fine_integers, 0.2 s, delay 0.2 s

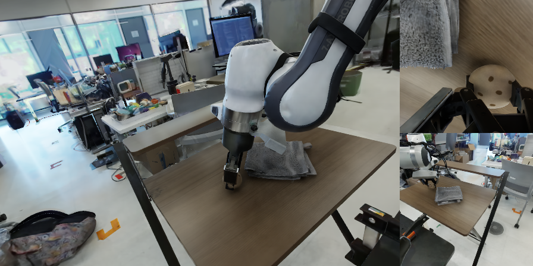R 638 183 24, 20 16 -97, -64 77 0, 44. Camera 260 435 381, 82 -41 -40, -52 -83 -20
63750,18250,2436,-9856,27257,1243,4369

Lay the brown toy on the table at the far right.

64687,15107,9162,-8684,27676,1175,371
